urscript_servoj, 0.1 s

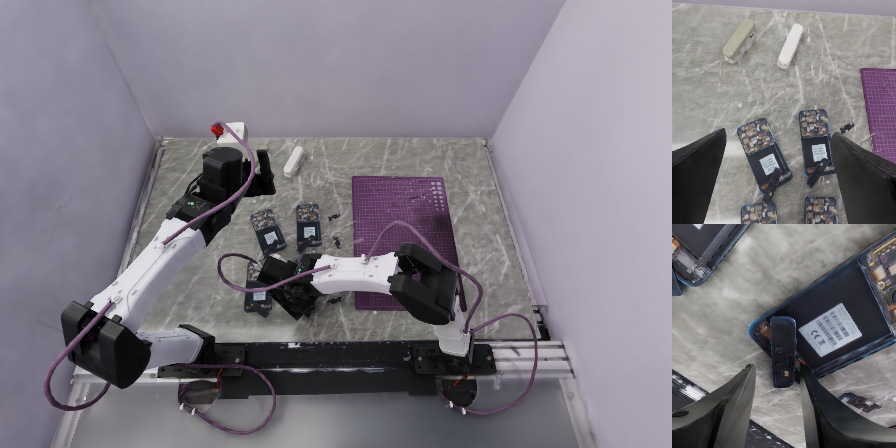R joints 71 116 79 -39 5 21, 134 77 23, 18 23 -95, 77 -64 -1, 37. L joints -25 72 66 -20 -16 -15, 367 182 277, 91 -11 -41, -6 -99 13, 86. Camera -181 10 954, 52 -3 -85, -1 -100 3
servoj([1.2417, 2.0162, 1.3828, -0.6741, 0.0953, 0.3617]) # right
rq_move(146) # right
servoj([-0.4367, 1.2540, 1.1494, -0.3497, -0.2826, -0.2682]) # left
rq_move(0) # left

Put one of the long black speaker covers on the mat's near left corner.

servoj([1.2421, 2.0160, 1.3714, -0.6759, 0.1009, 0.3718]) # right
rq_move(149) # right
